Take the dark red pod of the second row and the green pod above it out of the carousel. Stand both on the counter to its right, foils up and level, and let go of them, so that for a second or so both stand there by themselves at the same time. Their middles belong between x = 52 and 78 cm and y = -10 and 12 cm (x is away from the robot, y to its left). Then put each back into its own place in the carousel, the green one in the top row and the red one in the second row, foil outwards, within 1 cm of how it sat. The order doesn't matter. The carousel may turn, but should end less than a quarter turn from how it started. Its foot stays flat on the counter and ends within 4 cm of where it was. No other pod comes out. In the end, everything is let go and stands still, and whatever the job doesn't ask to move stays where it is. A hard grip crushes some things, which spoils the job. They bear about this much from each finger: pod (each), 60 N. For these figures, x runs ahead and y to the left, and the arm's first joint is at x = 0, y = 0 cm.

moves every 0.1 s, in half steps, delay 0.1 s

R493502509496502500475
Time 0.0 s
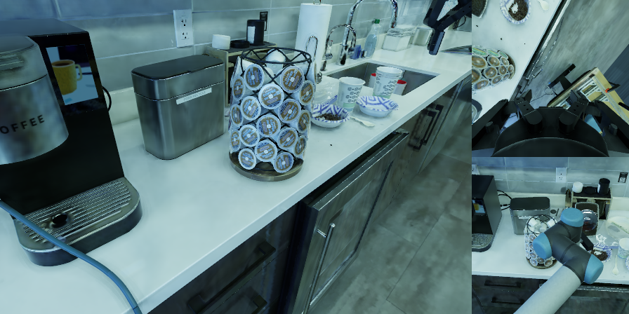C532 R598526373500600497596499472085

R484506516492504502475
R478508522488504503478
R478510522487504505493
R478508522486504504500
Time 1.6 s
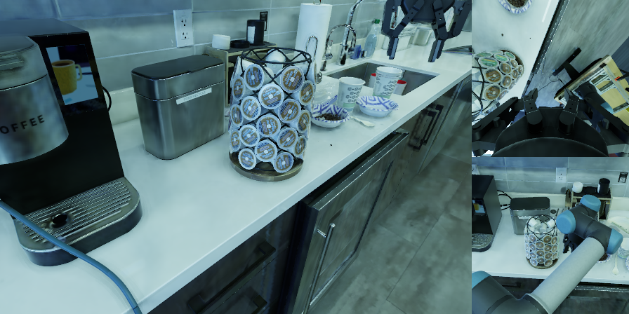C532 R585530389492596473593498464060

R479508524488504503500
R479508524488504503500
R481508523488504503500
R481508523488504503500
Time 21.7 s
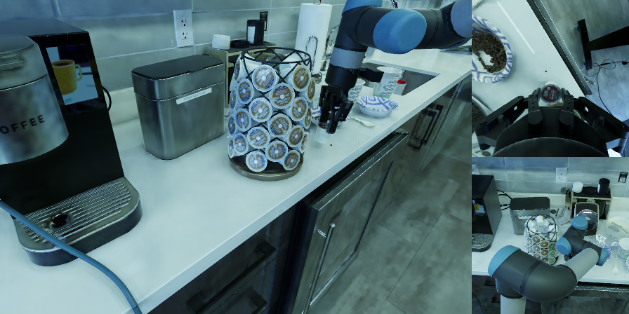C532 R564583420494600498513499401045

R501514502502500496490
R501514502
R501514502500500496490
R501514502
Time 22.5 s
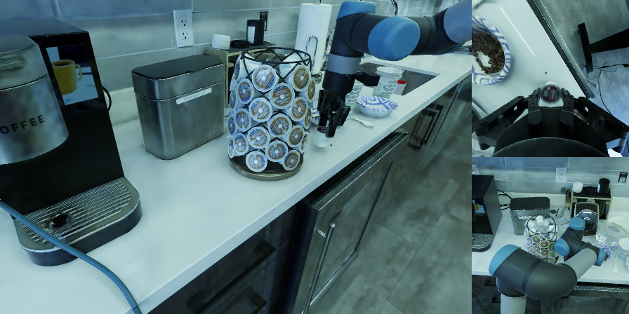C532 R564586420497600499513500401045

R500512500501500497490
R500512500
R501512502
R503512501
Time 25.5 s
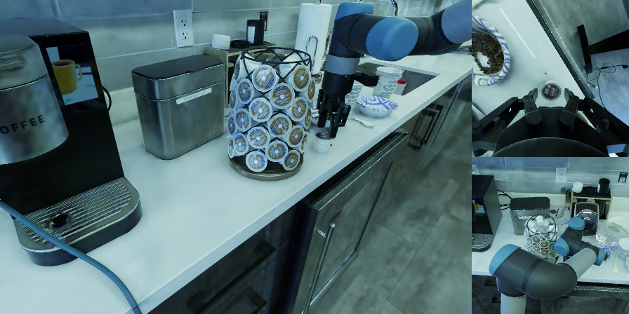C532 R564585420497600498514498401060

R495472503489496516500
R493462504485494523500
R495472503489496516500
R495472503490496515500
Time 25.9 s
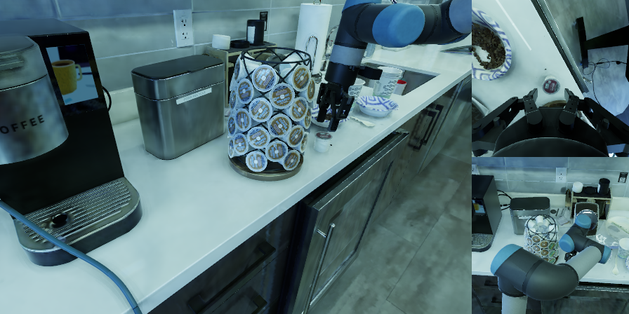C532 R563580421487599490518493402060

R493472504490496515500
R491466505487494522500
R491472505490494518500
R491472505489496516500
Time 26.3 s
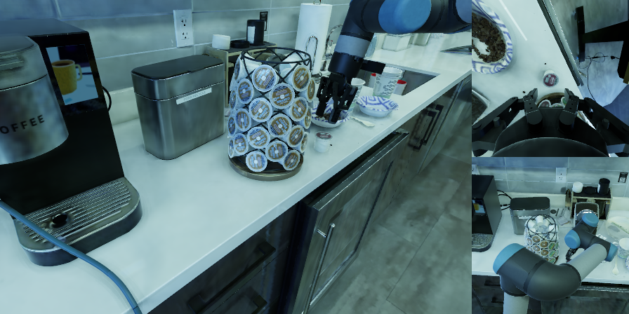C532 R562576421478596484521488403060

R489472504489496516500
R488468507486496520500
R490472506488494519500
R490472506487494517500
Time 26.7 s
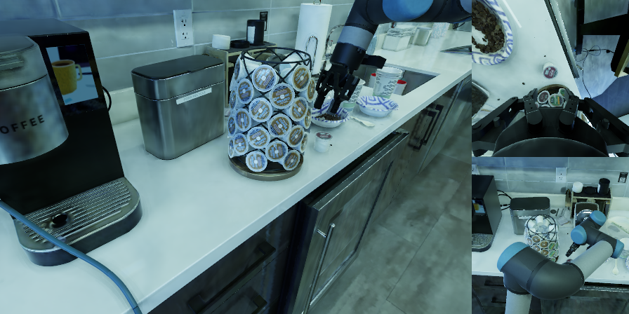C532 R560570422468592476526484405060

R489472504487494517500
R486470508488496519500
R488472507490496518500
R488472507490496518500
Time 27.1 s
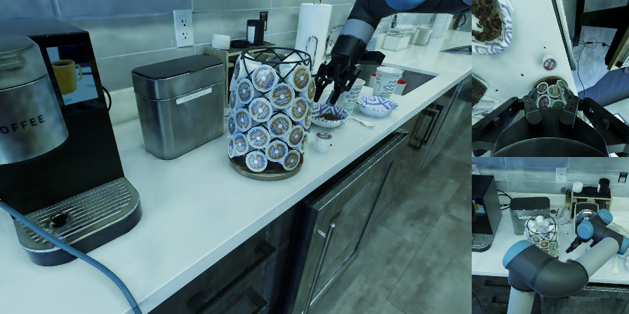C532 R557564423458585467531479407060

R487472505487494517500
R485470506485494518500
R486472508487496517500
R486472508488496519500
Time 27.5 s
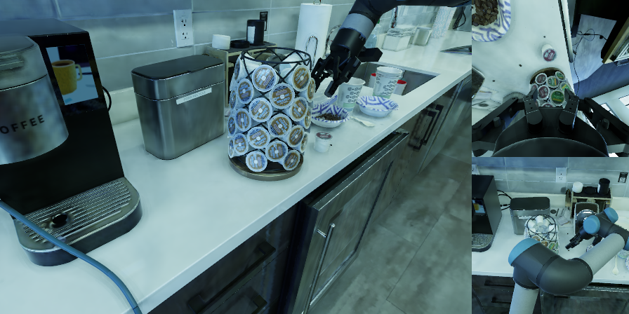C532 R555559423451576458537475411060

R486472508488496519500
R485470506488494519500
R487472505487496517500
R487474505488496519500
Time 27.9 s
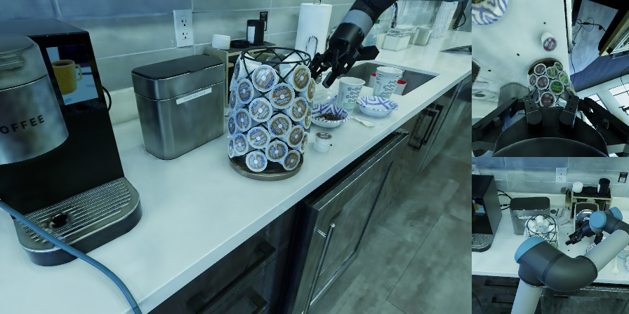C532 R552554424445568452542473413060

R486474508488496519500
R484472509488494519500
R486474508487494517500
R485474506488494519500
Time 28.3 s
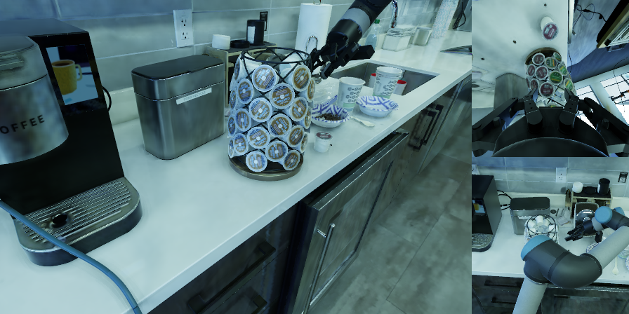C532 R549549425439557445548471417060

R484474505486496520500
R482472506486496520500
R487478505489496516500
R487478505488494519500
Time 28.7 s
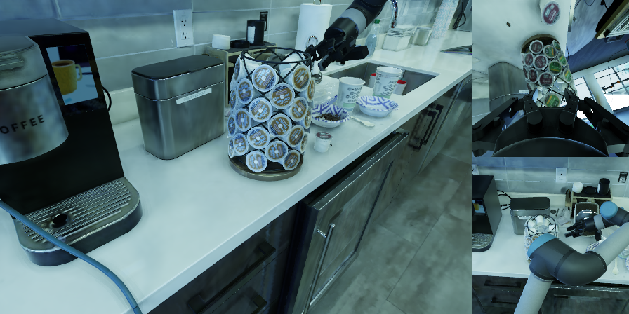C532 R546543426435544438555470422060

R483478503487494522500
R479474503484494524500
R478478499481492527500
R476480495477490532500
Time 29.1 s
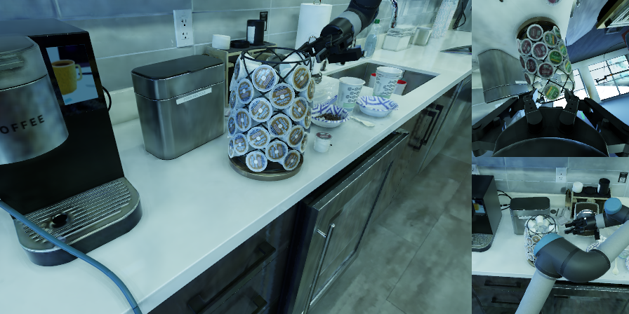C532 R543539426433528432562471427060

R484490496484494524500
R492496498493498511500
hold
hold
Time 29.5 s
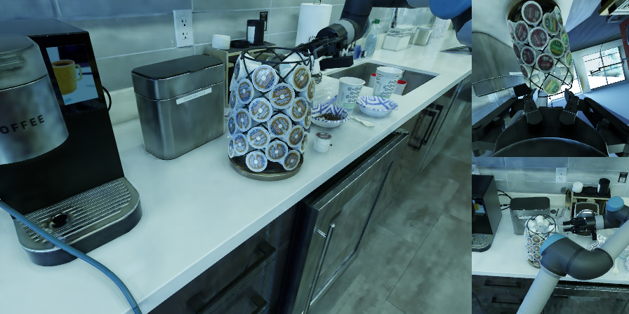C532 R541537425432516428567473431060

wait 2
R496504498
R493504492500502500500
R491506489
R493502488
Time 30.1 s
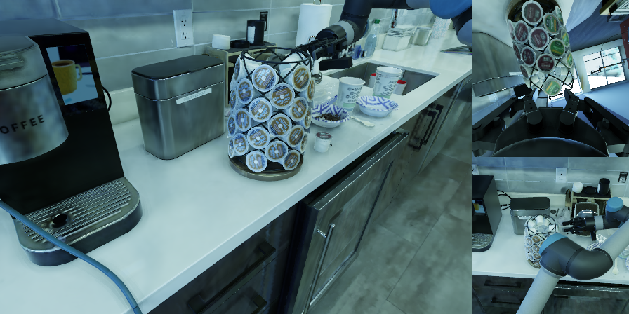C532 R540538424432516429566473430060

R494502490500502500500
R494500490
R494500490
R495498491
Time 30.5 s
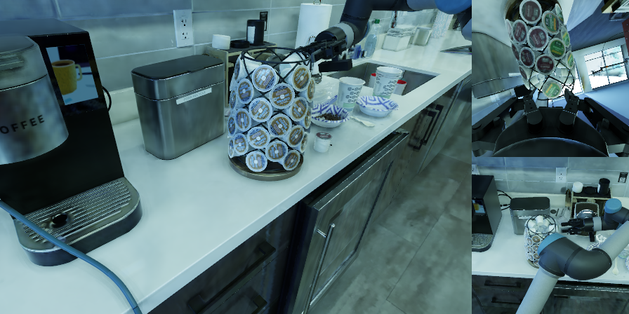C532 R539539423431515429566472430060

R496498493
R496498493
R494498494
R493498492
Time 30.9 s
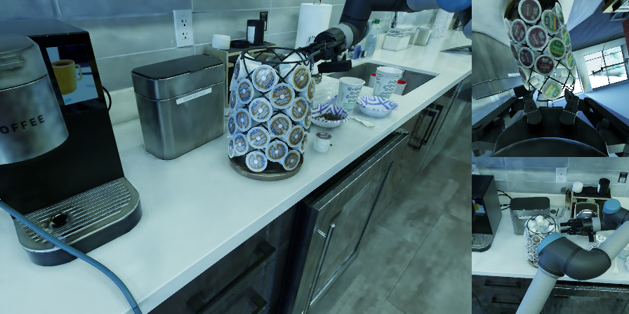C532 R539539422431515429566472430060

R494498494
R496498493
R496496493
R496496493
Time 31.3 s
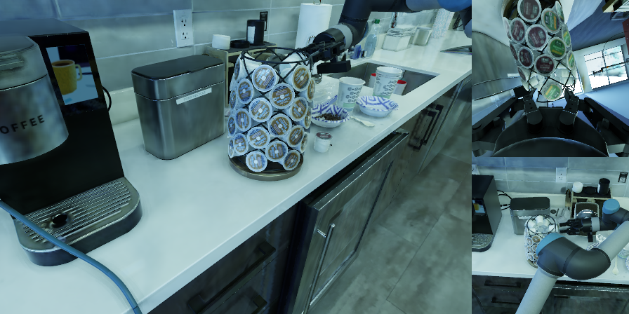C532 R538540421431515429566472430060

R494498494
R494498494
R494498494
R496498493
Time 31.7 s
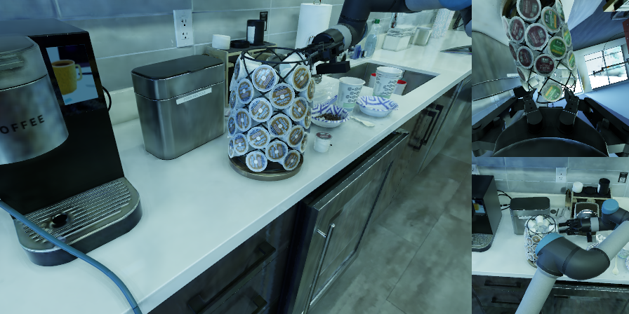C532 R537540420431515429566472430060

R497498495
R498496497
R498496497
R499496498
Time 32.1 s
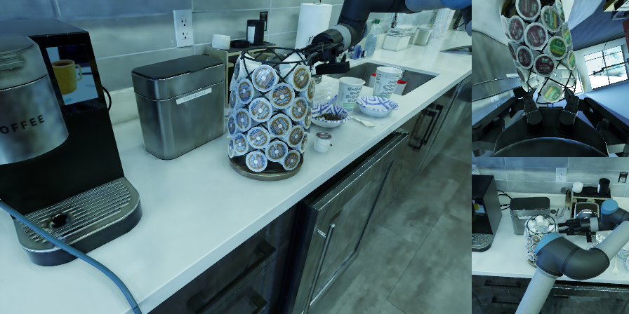C532 R537540420431516429566473430060

hold
hold
hold
hold
R500500500500502500460
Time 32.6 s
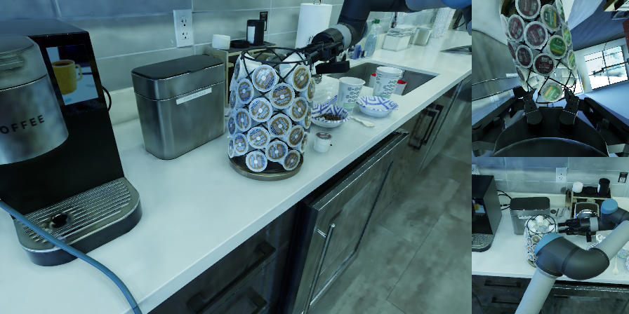C532 R537540420431516429566473430060

R500500500500502500460
R500500500500502500460
R500500500500500500460
R500500500500500500460
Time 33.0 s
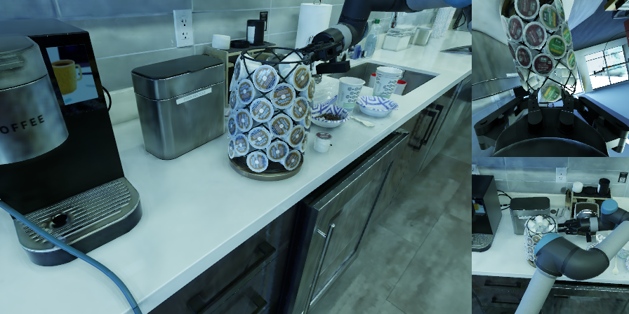C532 R537539420430516430565473429045

R500500500500500500460
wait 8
R506498506
R512496512
R520494518
R522494522
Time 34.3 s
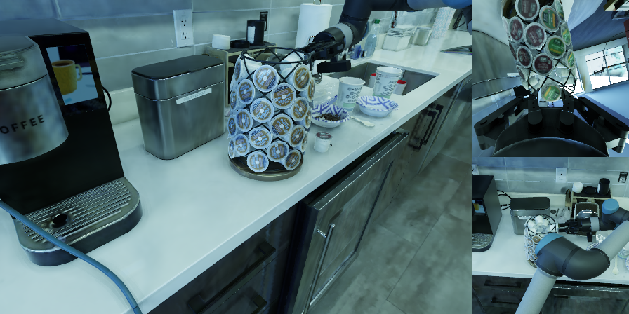C532 R538539421430516430565473429045

R518494519
R518496519501500497490
R521496520502500496490
R526496524504500495490
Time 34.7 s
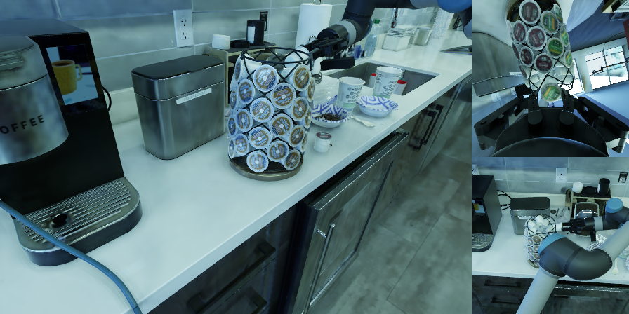C532 R542537425430517430565472429045

R524496525504500495490
R523508524513500487490
R521518525521498481490
R517520518521498481490
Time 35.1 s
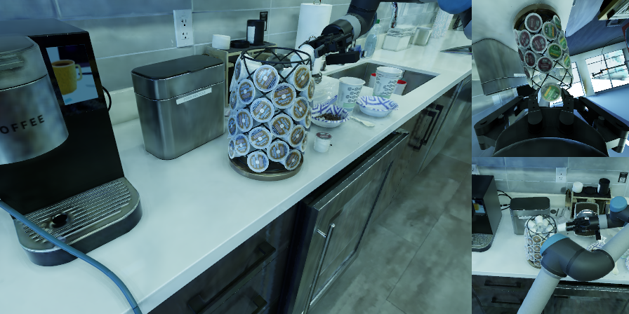C532 R546538429432527432563474427045

R514520515518500483490
R511526510518500483490
R513530511520500479490
R509520507512500486490
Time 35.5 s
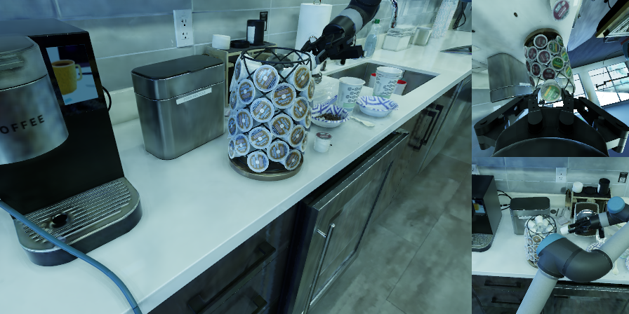C532 R548542431436540435560475424045

R508520505513500487490
R506524506513500487490
R509532507518500483490
R506526506514500485490
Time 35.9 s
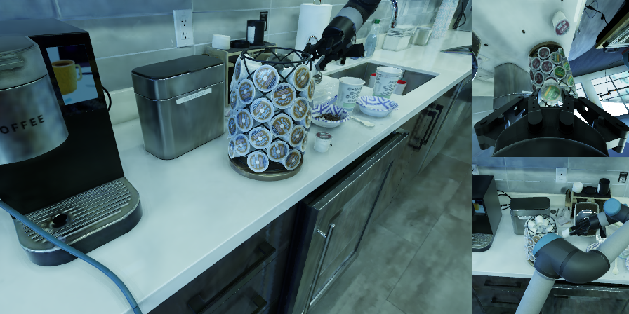C532 R549547433440553440558477422045

R505526504514498485490
R505528504514498485490
R506532503518500483490
R505530504517500485490
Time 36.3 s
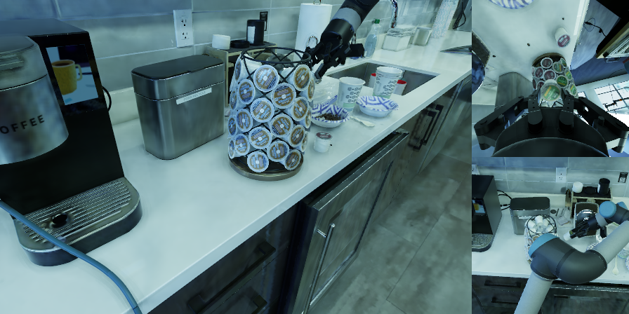C532 R550552434445563444556478420045

R505528504517500485490
R505530504514500485490
R505532504516500484490
R504532502514500485490
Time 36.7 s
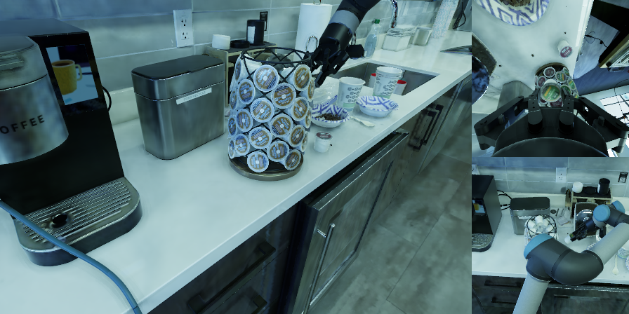C532 R551559435453574452554481418045

R504530502517498485490
R504530502516500484490
R505532504516500484490
R504532502514500485490
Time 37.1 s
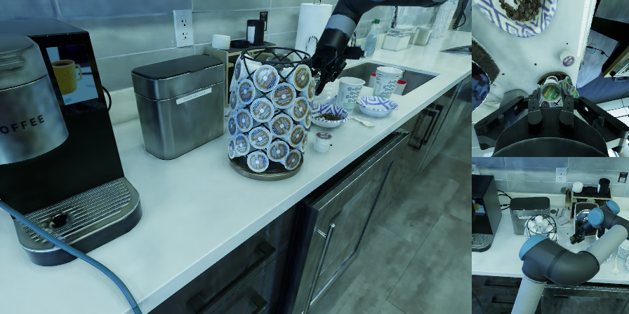C532 R552564436460582460552484416045

R504532502517500485490
R502530503517500485490
R502532503518500483490
R502530503514498485490
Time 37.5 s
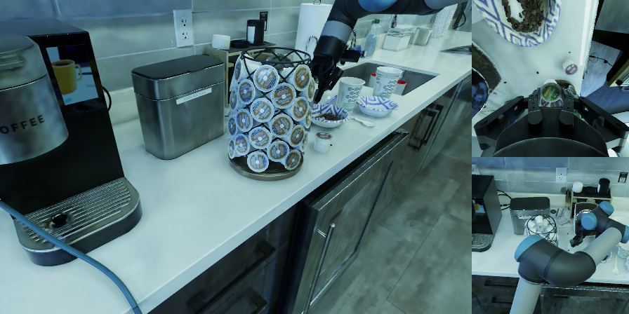C532 R552570436468589468551488415045

R504530502516500484490
R504530502516500484490
R503530501516500484490
R501526502515500486490
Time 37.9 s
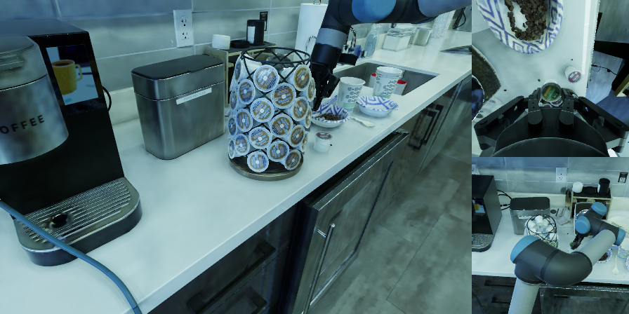C532 R553576437478595477550491414045

R501516502511500491490
R501516502509500492490
R503516501508500490490
R503520501512500488490
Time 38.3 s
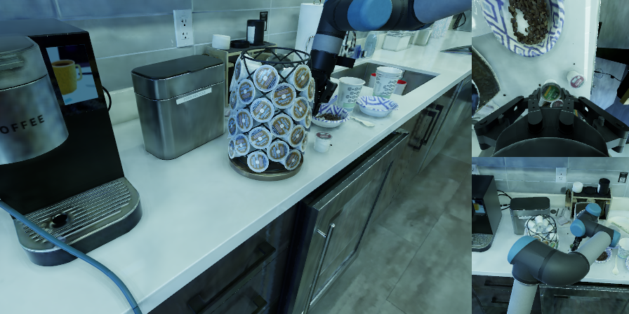C532 R553580437483597483549494413045

R501516502510500489490
R501514502508500490490
R501514502508500490490
R503514501508500493490
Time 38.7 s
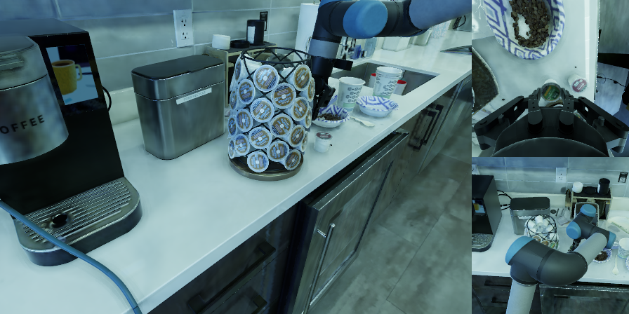C532 R554582437489599489549496413045

R500512500506498494490
R500510500
R500510500
R501512502502500499490
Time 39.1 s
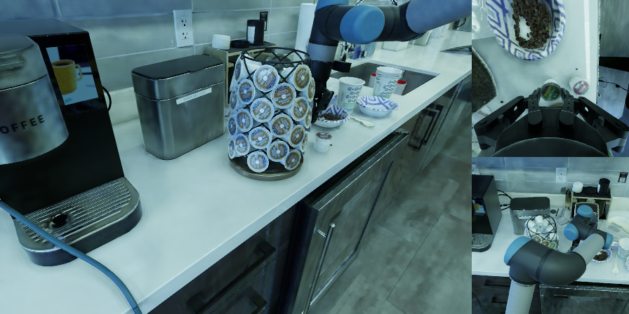C532 R554584437492599492550497413045

R501510502503500498490
R500512500
R502510499
R500508500501500497490
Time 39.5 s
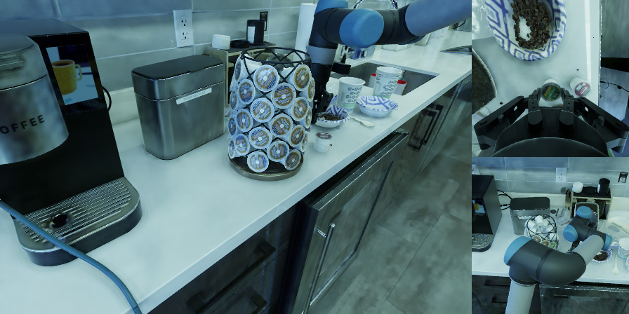C532 R554585437492599493550498413045

R500508500
R500510500
R501510502502500499490
R501510502
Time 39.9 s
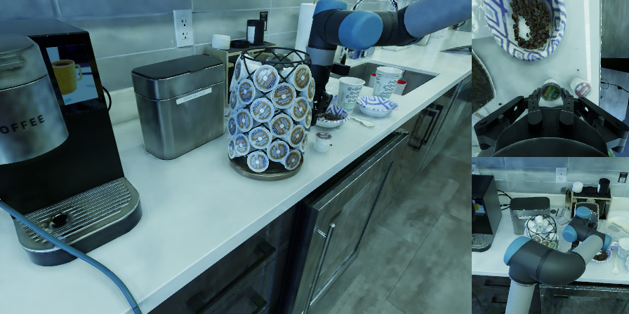C532 R554586437493600494549498413045

R501510502501500497490
R502510499
R500510500501500497490
R500510500
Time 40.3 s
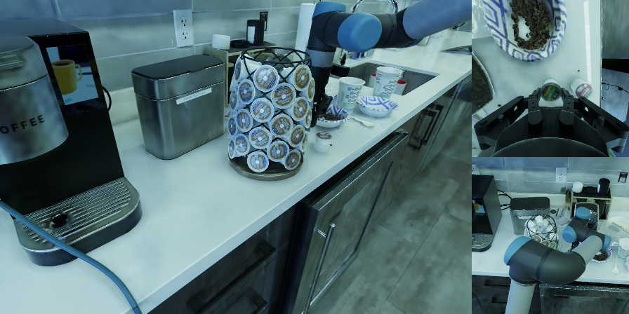C532 R554587437494600494549498413045

R501508502
R502508499
R500506500
R500504500
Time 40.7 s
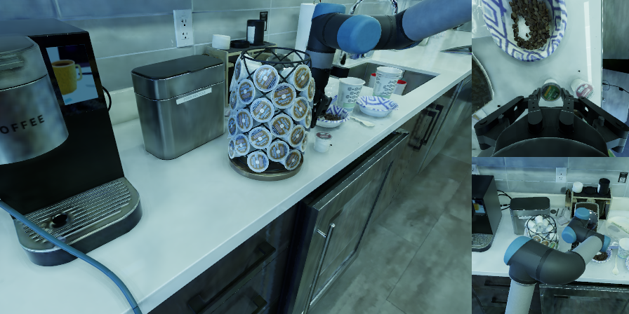C532 R554588437494600495549498413045

hold
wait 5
R500500500502500499515
R500500500502500499515
R500500500502500499515
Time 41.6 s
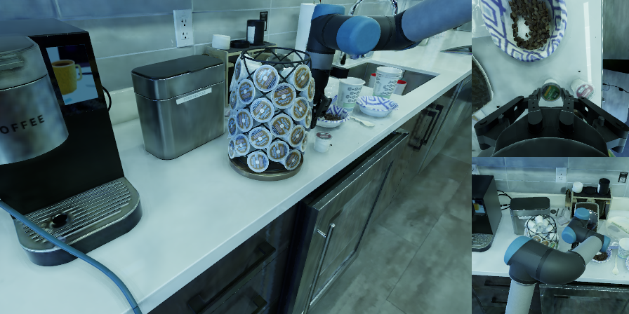C532 R554589438495600495549498413051

R500500500500500500509
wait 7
R502488499500502500500
R502476499500504500500
R502470499502506499500
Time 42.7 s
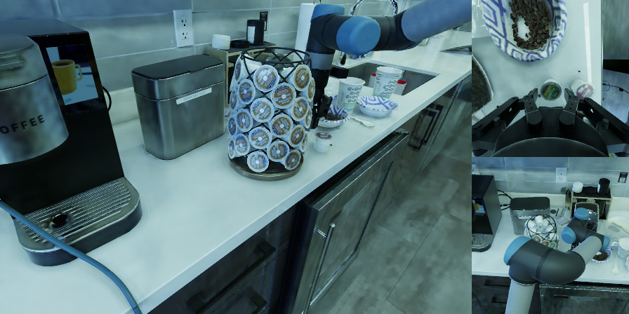C532 R554587437495600495549498413059

R507476491502512499500
R512482481502516496500
R516486472502520496500
R515488475502518496500
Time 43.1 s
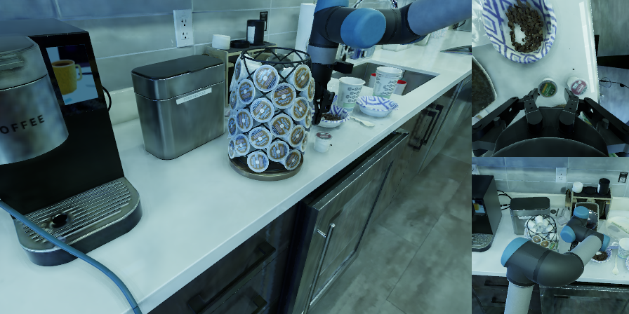C532 R555584435496600496542498409059

R515494475502516499500
R515498477502514499500
R515500477502514499500
R513500478501512497500
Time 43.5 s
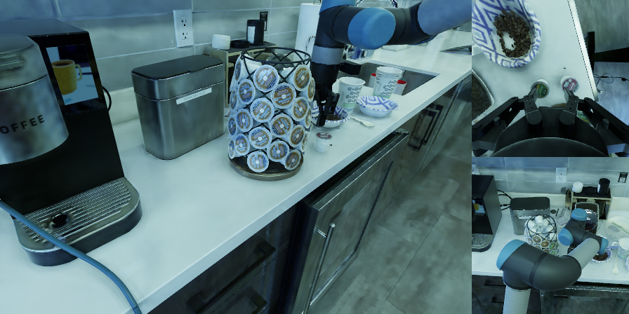C532 R558583430497600498532499405059

R514500480501512497500
R512500481502510499500
R510498485502508499500
R508498486502506499500
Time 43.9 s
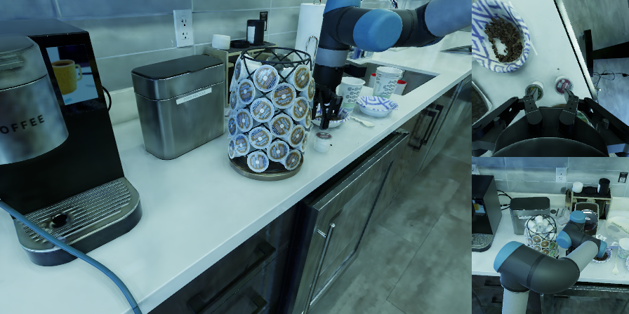C532 R560584427498600499526499403059

R509498488502508499500
R508500486502508499500
R507500489502506499500
R507500491500504500500
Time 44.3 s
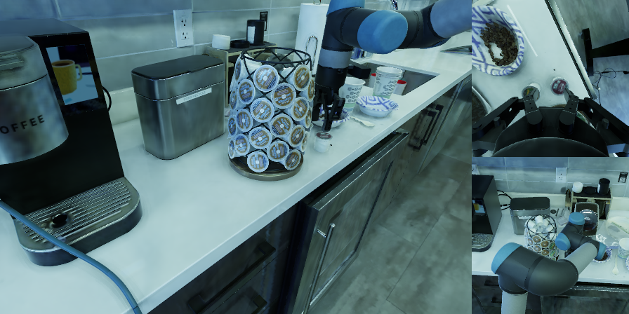C532 R561584425499600500522500402059

R507498491500504500500
R507498491500506500500
R504500491
R505500492502504499500
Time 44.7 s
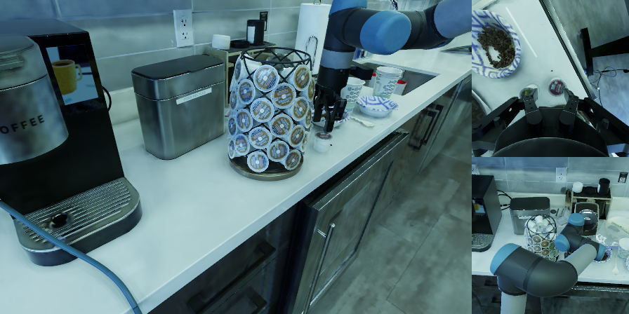C532 R562584423499600500519500402059

R503500494
R505498492499504498500
R503498494
R503498494500504500500
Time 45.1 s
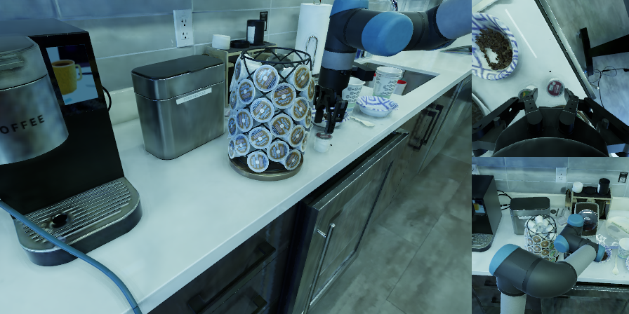C532 R563584422500600499517499401059

R502498496
R504498495502504499500
R504498495
R504498495
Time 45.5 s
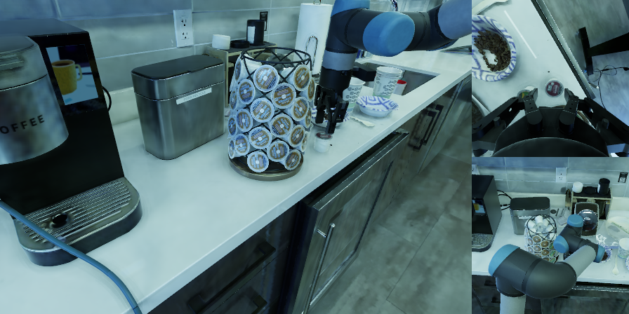C532 R563584422500600500515500401059

R503500494500502500500
R503500494
R503500494500504500500
R502498496
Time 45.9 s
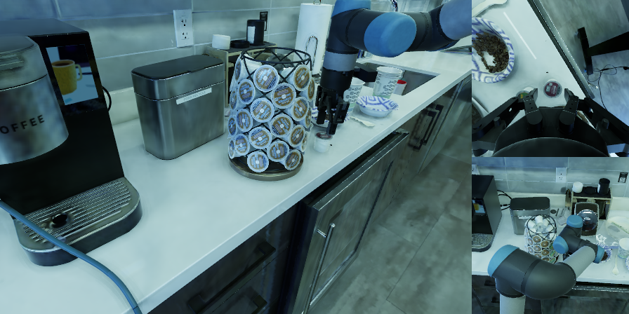C532 R564584421500600500514500401059

hold
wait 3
R500504500
R500508500
R499512498
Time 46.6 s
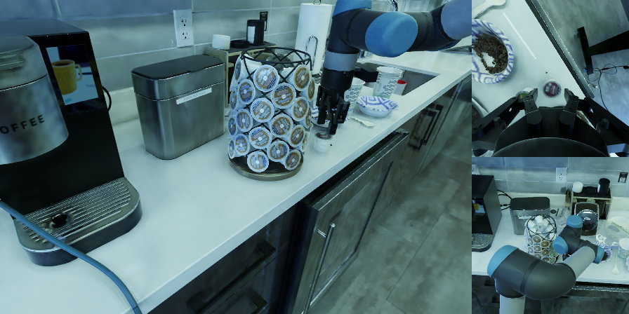C532 R564584421500600500513500401059

R501512497
R501514497
R499512498
R499512498
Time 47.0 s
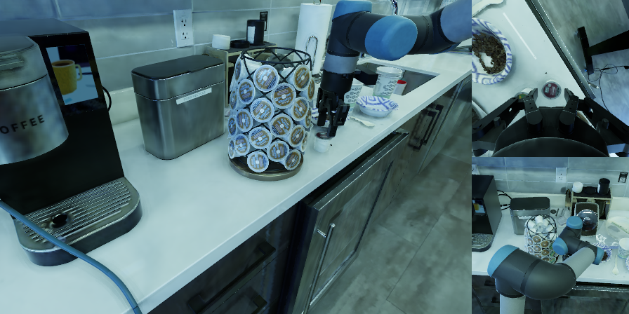C532 R564585420500600501513501401059

R499510498
R499512498
R499510498
R500510500
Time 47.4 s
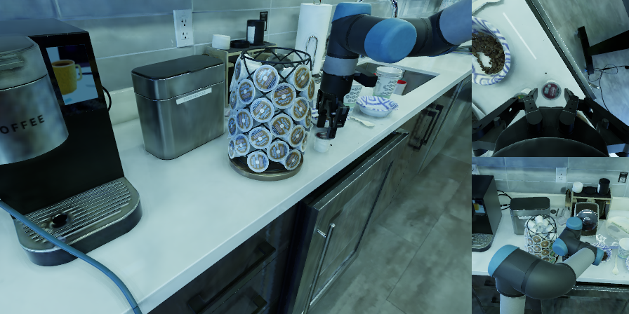C532 R564587420500600501513501401059

R500510500
R498512501
R499512498
R499510498
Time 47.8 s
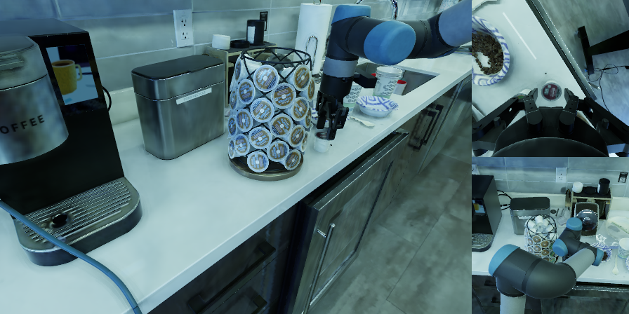C532 R564588420500600501513501401059

R499510498
R498510501
R500510500
R499510498
